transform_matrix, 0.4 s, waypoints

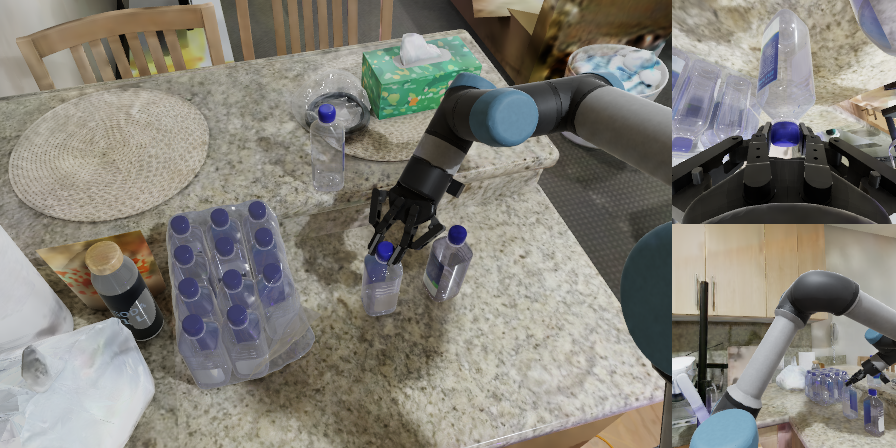R 620 77 175, -23 73 -64, -95 -31 -1, 29. Camera 262 420 857, 52 -35 -78, -57 -82 0
matrix: 0.202 -0.951 -0.233 0.620 -0.609 -0.308 0.731 0.077 -0.767 -0.006 -0.642 0.175; gripper: 0.029

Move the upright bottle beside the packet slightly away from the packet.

matrix: 0.200 -0.951 -0.235 0.620 -0.607 -0.309 0.732 0.078 -0.769 -0.004 -0.640 0.171; gripper: 0.060
